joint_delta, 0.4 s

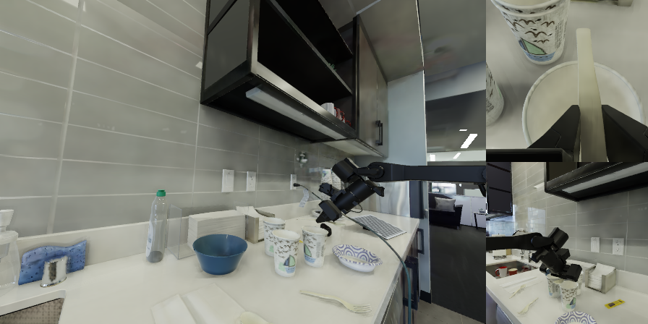R joints -10 104 104 -46 -12 -12, 489 -53 152, 71 8 -70, 11 -99 0, 9. Camera 225 553 294, 75 -66 8, -66 -75 6

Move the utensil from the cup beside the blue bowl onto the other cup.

R511546529517509508491
